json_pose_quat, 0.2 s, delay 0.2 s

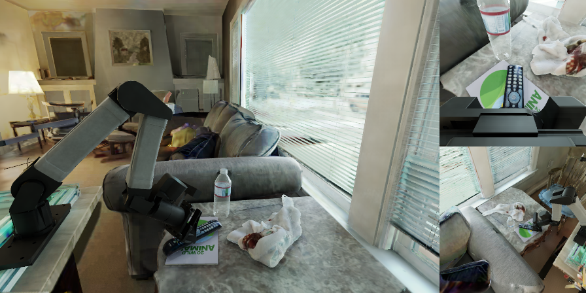R 333 107 29, 63 37 -68, 50 -87 0, 46. Camera 281 -484 504, 25 93 -28, 97 -26 0
{"arm": {"position": [0.333, 0.107, 0.029], "rotation": [0.105, -0.885, -0.236, -0.386], "gripper": 0.046}}

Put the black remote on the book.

{"arm": {"position": [0.337, 0.110, 0.023], "rotation": [0.105, -0.883, -0.237, -0.393], "gripper": 0.000}}
